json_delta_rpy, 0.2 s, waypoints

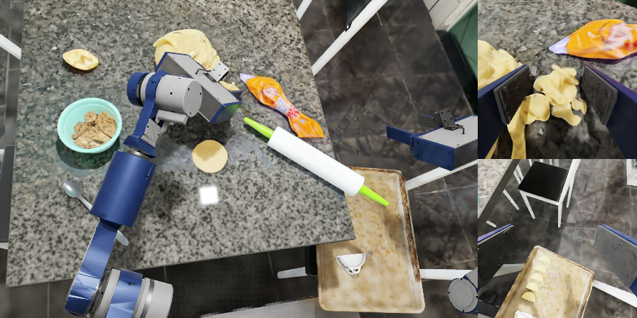R 561 -291 62, 63 16 -76, 25 -97 0, 84. L 713 95 28, 44 -55 -71, -79 -62 -1, 56. Camera 290 222 695, 34 -18 -92, -15 -98 13

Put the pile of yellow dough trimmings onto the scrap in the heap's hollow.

{"right": {"position": {"x": 1.1, "y": -0.9, "z": 1.7}, "rotation": {"roll": -0.1, "pitch": -0.2, "yaw": -0.2}, "grip": 0.97}, "left": {"position": {"x": 0.7, "y": -0.9, "z": -4.2}, "rotation": {"roll": 0.0, "pitch": 0.0, "yaw": 0.1}, "grip": 0.65}}
